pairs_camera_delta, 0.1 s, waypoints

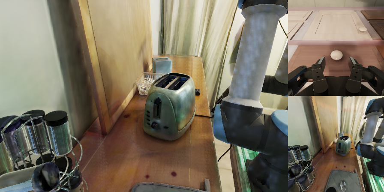R 393 93 1012, -47 74 49, -23 43 -87, 50. Camera 437, -3 -90 -44

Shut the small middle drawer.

position x=+10 y=-25 z=-14 rotation rx=+0.3 ry=+0.1 rz=+0.2 grip=+22
